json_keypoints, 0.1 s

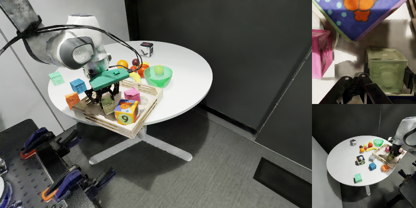R 449 85 47, 0 0 -100, -98 18 0, 48. Camera 207 -418 487, 56 51 -66, 66 -75 -2
{"arm": {"points": [449.6, 85.1, 167.0, 482.7, 79.0, 46.9, 415.7, 91.3, 47.1]}}

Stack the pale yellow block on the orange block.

{"arm": {"points": [433.5, 107.2, 220.4, 446.8, 104.8, 100.4, 419.6, 110.3, 100.5]}}
